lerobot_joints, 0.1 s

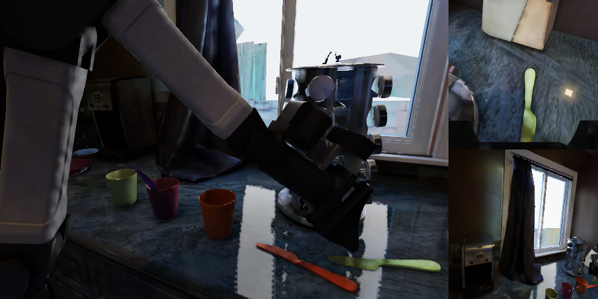R joints -44 107 60 9 17 11, 310 -356 46, 35 -73 -59, -90 -44 1, 40. Camera -81 -337 297, 85 46 -26, 47 -88 -2
{"j1.pos": -44.0, "j2.pos": 106.7, "j3.pos": 60.0, "j4.pos": 8.8, "j5.pos": 16.6, "j6.pos": 11.5, "grip.pos": 54}

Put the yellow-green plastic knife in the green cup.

{"j1.pos": -44.4, "j2.pos": 114.2, "j3.pos": 67.6, "j4.pos": 12.5, "j5.pos": 21.2, "j6.pos": 13.2, "grip.pos": 54}
